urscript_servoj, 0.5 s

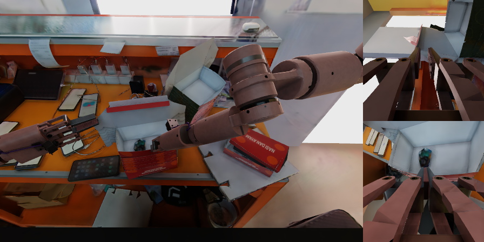R joints 9 89 13 -95 63 68 96, 347 79 164, 35 57 -74, 41 -81 -43, 0. L joints 64 8 -9 -132 -67 -44 108, 392 254 230, 50 -87 4, 2 -4 -100, 13. Torso joints 81. Base. Head 0 46. Camera 58 0 575, 69 0 -72, 0 -100 0
servoj([0.1582, 1.5576, 0.2288, -1.6544, 1.1054, 1.1847, 1.6821]) # right
rq_move(255) # right
servoj([1.1182, 0.1474, -0.1544, -2.3094, -1.1755, -0.7760, 1.8778]) # left
rq_move(215) # left
set_torso([0.081])
set_base([0.000, 0.000, 0.0000])
set_head([-0.0007, 0.7990])

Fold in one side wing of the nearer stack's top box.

servoj([1.1192, 0.1206, -0.1644, -2.3305, -1.2133, -0.7530, 1.7808]) # left
rq_move(211) # left
set_base([0.000, 0.000, 0.0006])
set_head([-0.0004, 0.7967])
